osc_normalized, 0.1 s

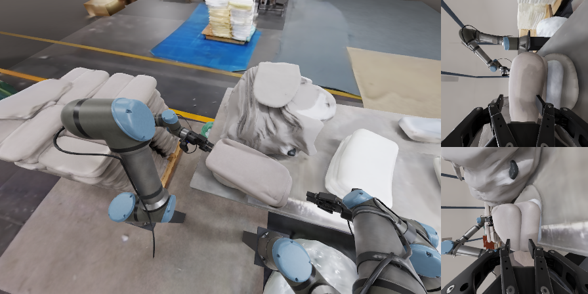R 249 -445 190, 28 83 -49, -16 -46 -87, 45. L 405 69 149, -28 -96 -5, 1 5 -100, 73. Camera 37 -77 848, 49 13 -86, 25 -97 0

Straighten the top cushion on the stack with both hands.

[0.029, 0.080, -0.045, 0.050, -0.016, 0.015, 0.58, 0.007, 0.023, -0.005, 0.065, -0.018, -0.001, -0.10]
